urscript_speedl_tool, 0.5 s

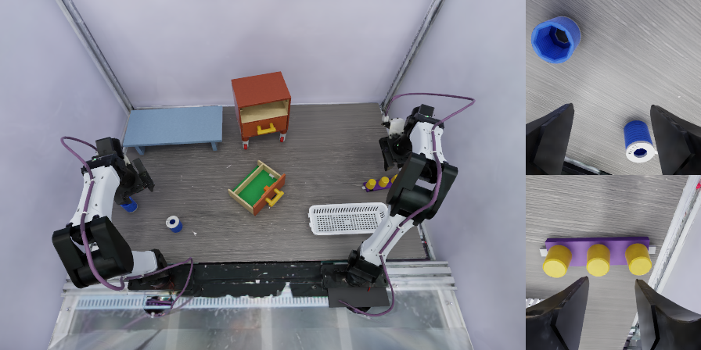R 449 826 523, 1 96 28, 98 -6 19, 41. L -420 814 411, -19 93 31, 82 -2 57, 72. Camera 929, -1 86 51, 100 1 0

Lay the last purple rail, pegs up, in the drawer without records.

speedl(in_tool([0.001, 0.001, 0.001, -0.01, 0.01, -0.01]), a=5) # right
rq_move(142) # right
speedl(in_tool([0.016, -0.059, 0.013, 0.01, 0.09, 0.00]), a=5) # left
rq_move(52) # left
